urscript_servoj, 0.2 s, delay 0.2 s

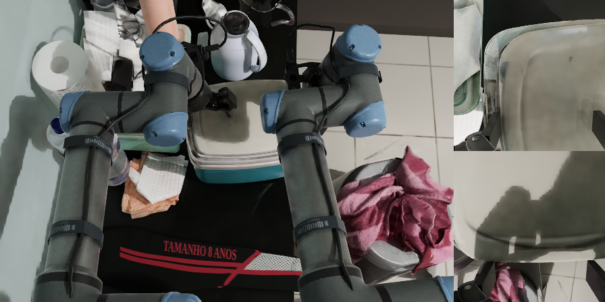R joints -80 -118 -74 -77 102 -89, 689 -167 197, -2 21 -98, 99 14 0, 88. L joints -86 -113 -80 -76 75 -5, 661 48 211, 3 -26 -97, 13 -96 26, 87. Camera 146 -20 1382, 35 2 -94, 6 -100 0
servoj([-1.3985, -2.0563, -1.2980, -1.3499, 1.7836, -1.5502]) # right
rq_move(0) # right
servoj([-1.5073, -1.9681, -1.4014, -1.3265, 1.3147, -0.0844]) # left
rq_move(0) # left

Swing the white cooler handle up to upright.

servoj([-1.4138, -2.0526, -1.2195, -1.4435, 1.7920, -1.5667]) # right
servoj([-1.5070, -1.9405, -1.4064, -1.3251, 1.3201, -0.0914]) # left
rq_move(15) # left
